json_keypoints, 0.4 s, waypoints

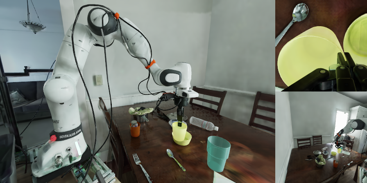R 469 -358 155, -8 -4 -100, 94 34 -9, 4. Camera -115 -600 485, 70 69 -21, 70 -72 -3
{"arm": {"points": [478.9, -353.7, 274.9, 458.3, -362.4, 156.4, 480.6, -354.3, 154.3]}}

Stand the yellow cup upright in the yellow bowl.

{"arm": {"points": [569.3, -341.2, 271.3, 545.9, -344.4, 153.2, 565.5, -341.7, 150.9]}}
